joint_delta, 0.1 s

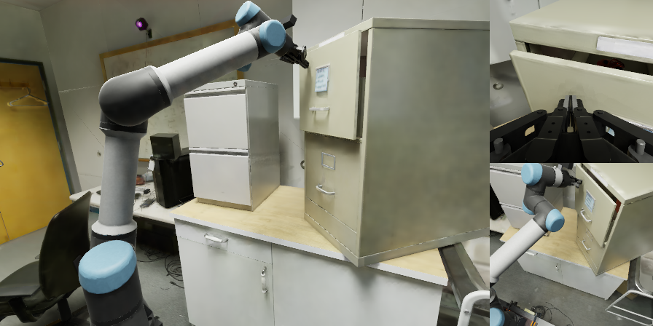R joints -210 -76 55 -130 -86 -2, 708 -233 705, 79 -38 -47, -43 -90 1, 1. Camera -228 -553 563, 81 53 -23, 54 -84 -6

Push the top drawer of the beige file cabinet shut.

R496523471505506497499
